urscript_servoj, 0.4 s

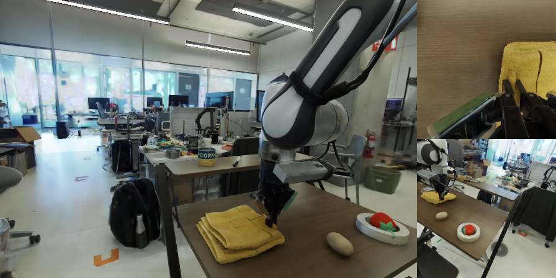R joints 18 49 -4 -102 5 151 11, 619 151 46, 0 0 -100, 3 100 0, 9. Camera 237 499 341, 91 -39 -17, -39 -92 3
servoj([0.3104, 0.8522, -0.0768, -1.7813, 0.0957, 2.6308, 0.1941])
rq_move(230)

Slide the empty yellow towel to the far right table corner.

servoj([0.2962, 1.0087, -0.0814, -1.5158, 0.1029, 2.5250, 0.2130])
rq_move(255)
